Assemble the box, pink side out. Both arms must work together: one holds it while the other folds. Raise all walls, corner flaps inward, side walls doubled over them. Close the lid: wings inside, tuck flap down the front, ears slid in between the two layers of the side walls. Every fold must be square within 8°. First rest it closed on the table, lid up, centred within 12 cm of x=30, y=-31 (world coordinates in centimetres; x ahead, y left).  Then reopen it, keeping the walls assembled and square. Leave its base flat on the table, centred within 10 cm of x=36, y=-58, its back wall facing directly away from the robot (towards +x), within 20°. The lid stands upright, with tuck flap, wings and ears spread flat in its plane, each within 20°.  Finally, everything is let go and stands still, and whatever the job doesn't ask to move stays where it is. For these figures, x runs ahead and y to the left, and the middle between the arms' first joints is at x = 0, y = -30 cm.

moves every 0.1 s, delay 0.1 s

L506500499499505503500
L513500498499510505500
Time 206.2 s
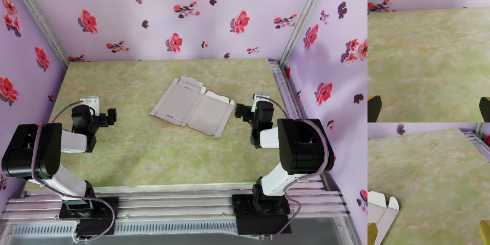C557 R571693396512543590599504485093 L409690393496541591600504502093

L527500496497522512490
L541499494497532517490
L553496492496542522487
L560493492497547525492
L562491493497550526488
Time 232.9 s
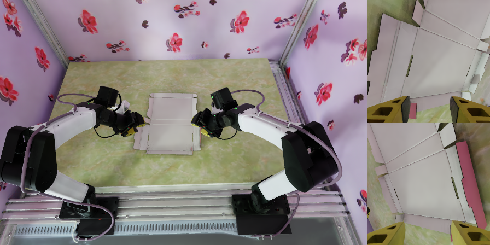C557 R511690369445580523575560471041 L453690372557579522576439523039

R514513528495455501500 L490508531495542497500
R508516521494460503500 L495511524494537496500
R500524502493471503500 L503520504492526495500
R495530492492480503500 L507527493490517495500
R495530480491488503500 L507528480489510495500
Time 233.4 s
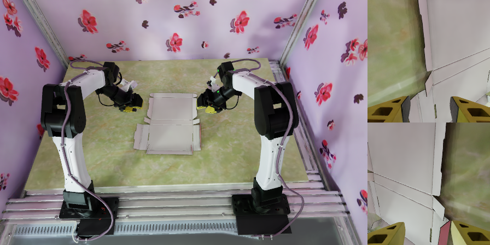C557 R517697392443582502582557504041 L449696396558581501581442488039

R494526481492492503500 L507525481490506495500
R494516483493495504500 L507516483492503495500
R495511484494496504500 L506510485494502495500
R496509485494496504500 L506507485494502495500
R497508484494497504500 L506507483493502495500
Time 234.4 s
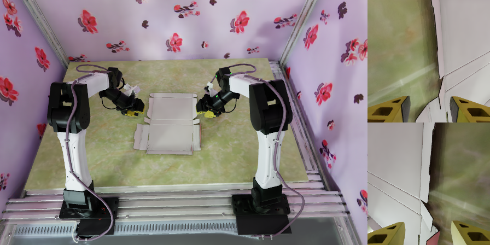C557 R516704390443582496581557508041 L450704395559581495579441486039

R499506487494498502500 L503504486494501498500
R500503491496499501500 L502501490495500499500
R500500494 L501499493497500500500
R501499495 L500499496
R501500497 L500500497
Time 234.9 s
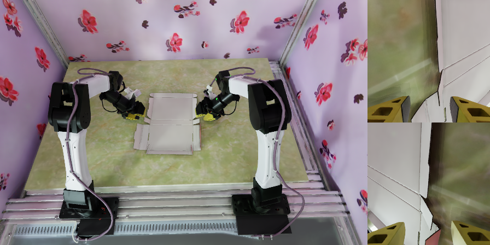C557 R515705388441580492580560507041 L451705392561578491578438488039

R501499498
hold
hold
hold
hold
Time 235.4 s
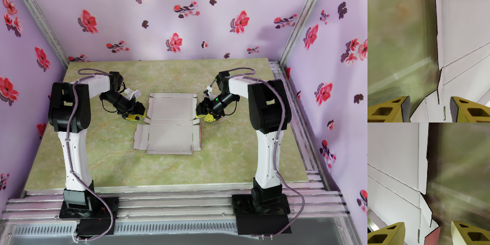C557 R516706387441580491580560506041 L451705391561578490578438489039

hold
R499500500 L500500500
R499501499 L502500499
R495502497 L506500498
R491502497 L509499499
R485501499 L514498501
R481499503503501500500 L516496504503499500500
R483496506504502500500 L514493507505499499500
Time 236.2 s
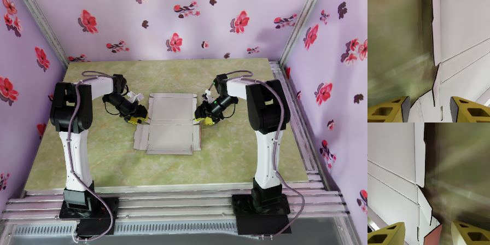C557 R513708382442580486580559505041 L455707387561578485578438491039

R486495508505502500500 L512491508505499499500
R488491510505503500500 L510488509505498499500
R486487510505502501500 L513484509506499499500
R481484510506501501500 L518482509506500499500
R476480511506500502500 L522480508507500499500
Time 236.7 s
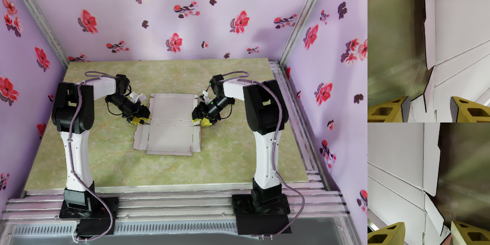C557 R511708382443581486582558502041 L456707387560578485578438493039

R474479512507500503500 L523481509507500499500
R478480516508501503500 L517481513508499498500
R487482516507502503500 L508479517508498498500
R490482517507502503500 L503478519509498498500
R495475518507502503500 L498469520509498498500
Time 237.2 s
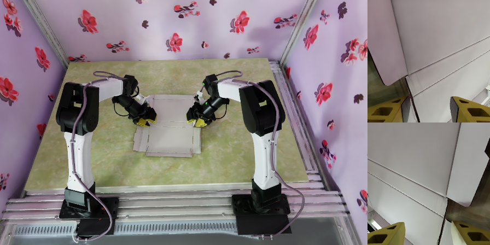C557 R506707380443581485582558504041 L463707384559578482579439492039

R498468518507502503500 L495460520510498498500
R505461524506502502500 L492453516514502498500
R511457526504502502500 L489449510518507499500
R520463542500503502491 L492455500527516501488
R527478551495503501491 L495465491535524503488
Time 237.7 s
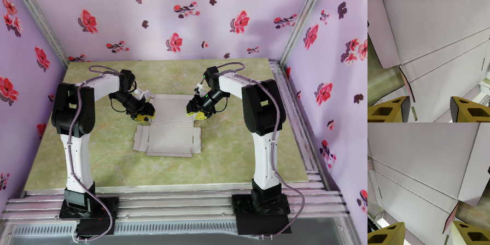C557 R506698387442581489581559505039 L462698386560579486577438485036

R527501552490502500491 L497477483541530506484
R525519541486501499495 L501485485546534507490
R517528522486499499500 L504487491550536507486
R509527512490498500500 L504486496553536506490
R503522503493498500500 L506486501551533505492
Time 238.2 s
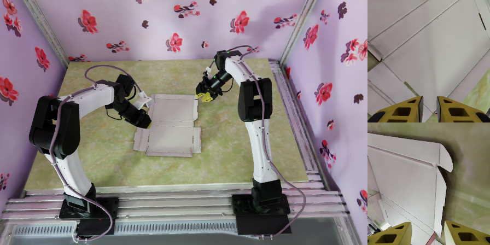C557 R515700410441580487581559498028 L463693370553584495564456437011

R500519503496499501500 L510488505548529504500
R500512503 L520495511538521503494
R500508504 L527501514530513501500
R500503504 L531508518523506500500
R501501504 L531512519518501499500
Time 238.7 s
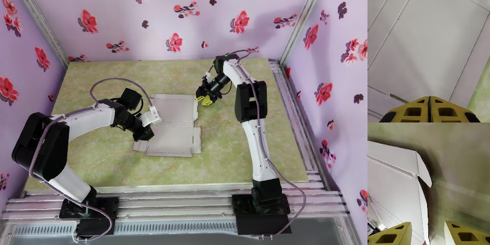C557 R515707410442579482581559495028 L469696361551586507539485409000

R501501503 L524516522515498498500
R501501503 L517521523512496498500
R501501503 L510516524511495498500
R501501503 L508507525511495497500
R501502503 L508497525511495497500
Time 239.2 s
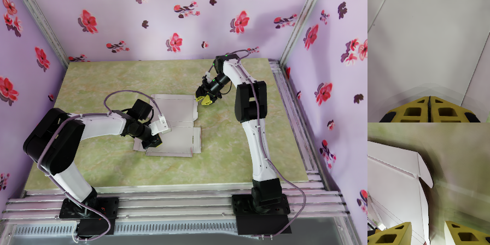C557 R515706411441579482581559496028 L475706360550586510535490407000

R501502502 L507493523510496497500
R501502501 L505493520509496498500
L505494518508497498500
L504494518508497498500
L504495518508497498500
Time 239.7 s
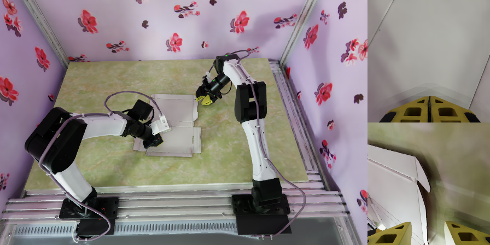C557 R515707411441579482580559496028 L476706361551585513536493407000

L504495515507497498500
L503496512505498499500
L501498507503499499500
L501499504
hold
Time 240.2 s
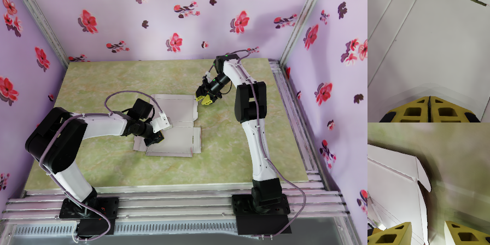C557 R515707411441579482580559496028 L476705365552583519538498408000

hold
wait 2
R500500498 L500502499
R500501497 L500505497
R500502494 L500509496
R499503492501501500500 L500513494500502500500
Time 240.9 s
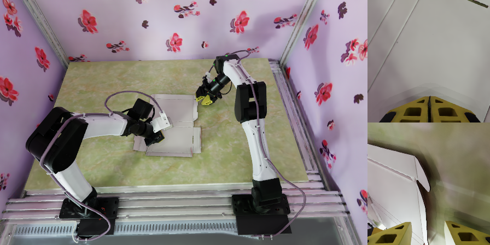C557 R515708411441578481580559495028 L477706365552583520538498408000

R498498496503502500500 L501514494
R498498498504501498500 L502511496
R495497501504501497500 L502508498
R492497502504501497500 L501508497
R487497502504501497500 L500509495
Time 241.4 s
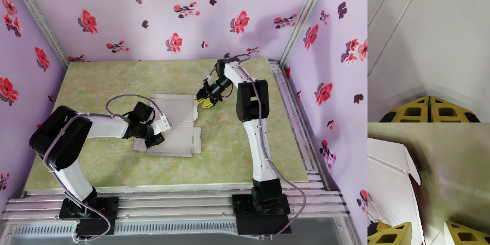C557 R516709409439576480579561493028 L477709365553582521538499408000

R482497503504501497500 L499509494
R482498503504500497491 L498510492497501502500
R484499503504500496491 L497509492497501502500
R493500505504500496486 L497509491497501502500
R500501508504501497490 L497509491497501502500
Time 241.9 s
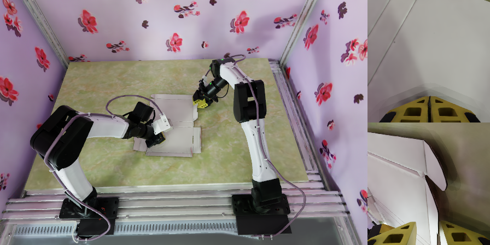C557 R510709407439576479579561493017 L477709366553582522538500408000

R502502508505501497491 L497509491497501502500
R502503508504501497500 L497509491497501503500
R502501507506501496495 L497509491497501503500
R502499507508501496500 L497509491496501503500
R501490505516502496500 L496509492496501503500
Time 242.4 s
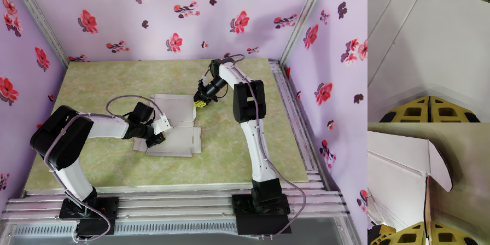C557 R510709408439577480579561494002 L478709366554581522538500407000

R501482502523502496500 L496509492496501503500
R501472501531502495500 L496509491496501503500
R499463501536501494500 L495509492496501503500
R497459500540501494500 L494509493496500503500
R494456498542500494500 L494509493497500503500
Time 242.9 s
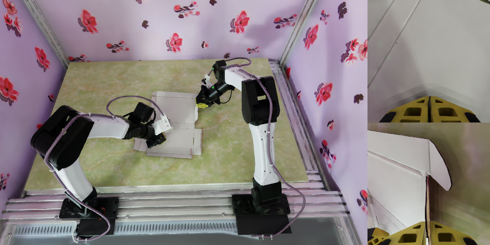C557 R512705404439580500580560505001 L478709365555581522537500407000

R494456494542500495500 L494508495497500503500
R493457491542500496500 L494508495497500503500
R493459487542500497500 L494508494497500503500
R493461484541500497500 L494508495497500503500
R493464481541500497500 L494508495497500503500
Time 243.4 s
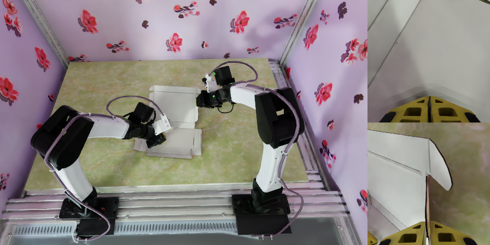C557 R512693397443573539582547532001 L478709365555581521537500407000

R493466478541500497500 L494508495497500503500
R493470474541499497500 L494508495497500503500
R493473472540499498500 L494508495497500503500
R494477470540499498500 L494508495497500503500
R494479468540499498500 L494508495497500503500
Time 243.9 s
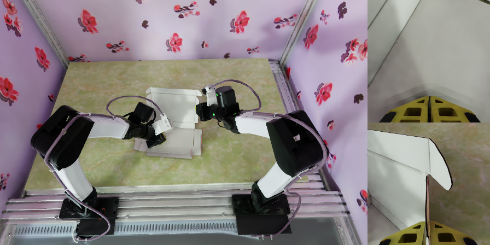C557 R511687389445553565583528548001 L478709365555581521537500407000

R494482468537500498500 L494508495497500503500
R495484468534499499500 L494508495497500503500
R495486473527499500500 L494508495497500503500
R496488480521499500500 L494508495497500503500
R496489487514499501514 L494508495497500503500
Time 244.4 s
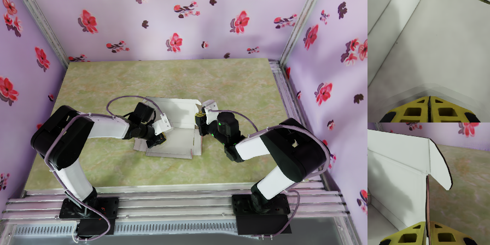C557 R511686380446527580584505554001 L478709365555581521537500407000

R496489490510499501508 L494508495497500503500
R497488492507499502500 L494508495497500503500
R501480497509501504500 L494508495497500503500
R502478498509501505500 L494508495497500503500
R502478498509501505500 L494508495497500503500
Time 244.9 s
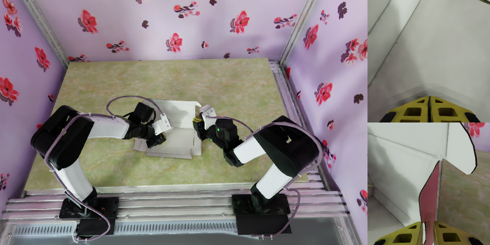C557 R509689377445528579582501557008 L478709365555581521537500407000

R502476499509502506500 L494508495497500503500
R500474501509502506513 L494508495497500503500
R501474502508502506513 L494508495497500503500
R506476497507502505511 L494508495497500503500
R511483491505502503505 L494508495497500503500
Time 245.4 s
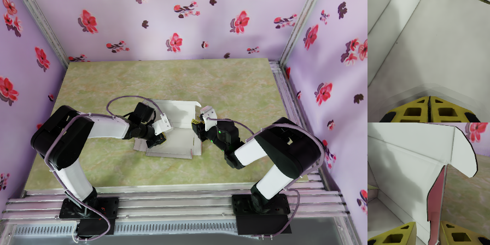C557 R509686375444523579582500558021 L478709365555581521537500407000

R517488479503502502500 L494508495497500503500
R520490470 L494508495497500503500
R515495461500501497500 L494508495497500503500
R508503457498500492500 L494508495497500503500
R496517462495498478500 L494508495497500503500
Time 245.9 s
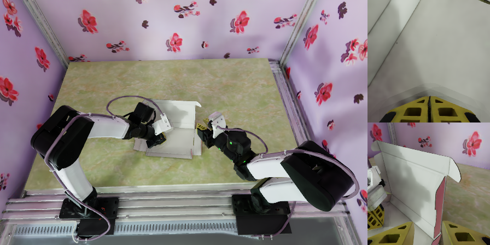C557 R512676361440512579579499561024 L478709365555581521537500407000

R490532470493498465500 L494508495497500503500
R485544480492497451500 L494508495497500503500
R482542487495495444500 L494508495497500503500
R483537490497494441500 L494508495497500503500
R485539489498493439500 L494508495497500503500
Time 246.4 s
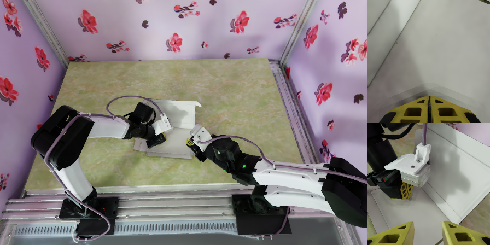C557 R502680350439537570565472571024 L478709365555581521537500407000

R488538488499492438505 L494508495497500503500
R490536487500491438505 L494508495497500503500
R493533488501490440500 L494508495497500503500
R496530487502490441500 L494508495497500503500
R504532491502492449500 L494508495497500503500
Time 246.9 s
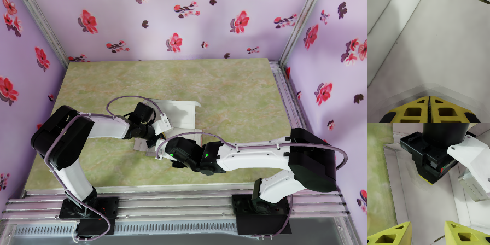C557 R488689343463570561521442579028 L478709365555581521537500407000

R510534494502494456500 L494508495497500503500
R519538499502498467500 L494508495497500503500
R520539502503500477500 L494508495497500503500
R518535504503501485500 L494508495497500503500
R515532505503501489500 L494508495497500503500
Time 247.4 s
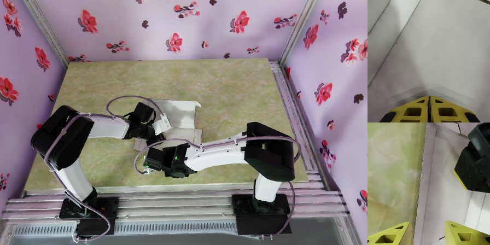C557 R486701340485579559492439579028 L478709365555581521537500407000

R513524505503502492500 L494508495497500503500
R510516505503502493500 L494508495497500503500
R509509505503502494500 L494508495497500503500
R510508505503502494500 L494508495497500503500
R511508505503502493500 L494508495497500503500
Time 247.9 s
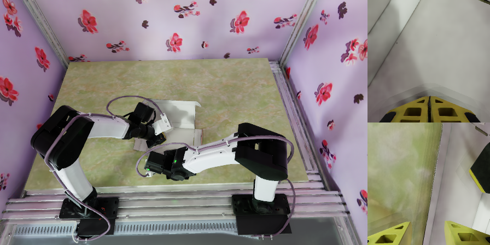C557 R486706340486579559490439579028 L478709365555581521537500407000

R512509504502502493500 L494508495497500503500
R511508503502502493500 L494508495497500503500
R510506502501501495500 L494508495497500503500
R508503501500501496500 L494508495497500503500
R507502500500501497500 L494508495497500503500
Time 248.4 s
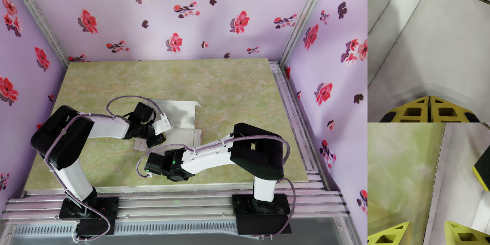C557 R488707341489578562489438577028 L478709365555581521537500407000

R505501499 L494508495497500503500
R503501499 L494508495497500503500
R502501500 L494508495497500503500
L494508495497500503500
L494508495497500503500
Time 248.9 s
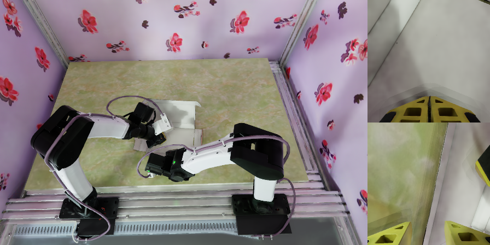C557 R489708341492578562487438577028 L478709365555581521537500407000

L494508495497500503500
L494508495497500503500
R498501501500502500500 L494508495497500503500
R497501502500503500500 L494508495497500503500
R495501503500504501500 L494508495497500503500
R492497504500504502500 L494508495497500503500
R491494505501504504500 L494508495497500503500
